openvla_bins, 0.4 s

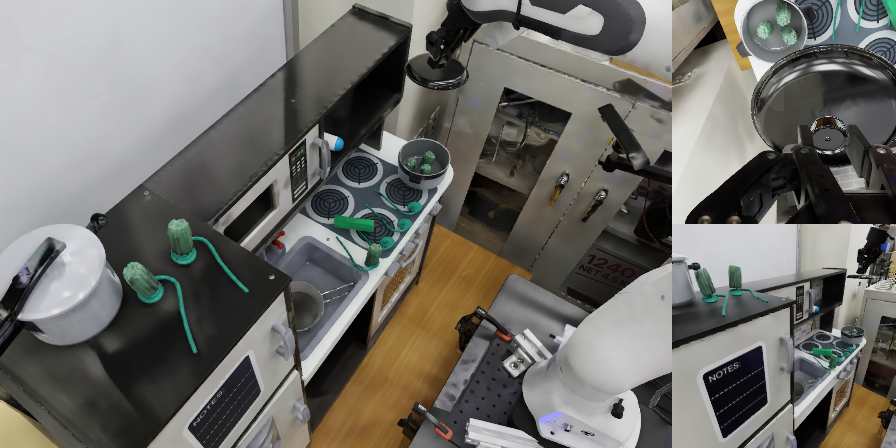R 195 -311 954, -20 39 90, -77 51 -39, 30. Camera 964, 0 -59 -81

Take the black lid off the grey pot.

81 100 110 127 128 128 0
